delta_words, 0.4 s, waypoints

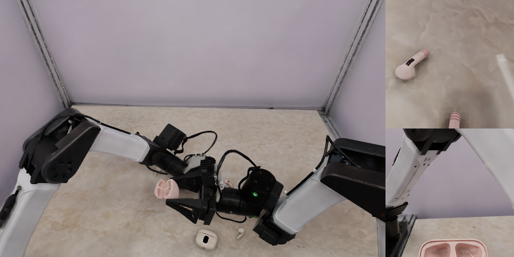R -42 466 321, -98 -17 7, 7 1 100, 49. L 39 644 466, 80 58 -18, -21 -2 -98, 13. Camera 657, 0 66 75, 100 0 0

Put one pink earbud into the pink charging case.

R close 11 L left 8 up 59 away 2 tipnear 4 ccw 2 tipleft 4 close 4
